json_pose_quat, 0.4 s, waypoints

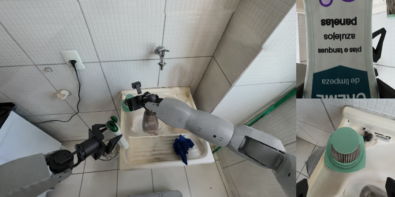R 617 83 154, 59 37 -71, 42 -90 -12, 88. L 407 177 231, 63 -69 -37, 74 67 1, 72. Base. Head -5 55. Camera 166 55 784, 59 -6 -81, -9 -100 1
{"right": {"position": [0.617, 0.083, 0.154], "rotation": [0.136, -0.908, -0.178, -0.353], "gripper": 0.088}, "left": {"position": [0.407, 0.177, 0.231], "rotation": [0.516, 0.336, 0.755, -0.225], "gripper": 0.072}, "base": [0.000, 0.000, 0.000], "head": [-0.085, 0.953]}

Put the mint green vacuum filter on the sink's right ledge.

{"right": {"position": [0.685, 0.123, 0.088], "rotation": [0.137, -0.910, -0.170, -0.352], "gripper": 0.090}, "left": {"gripper": 0.032}, "base": [0.000, 0.000, -0.001]}
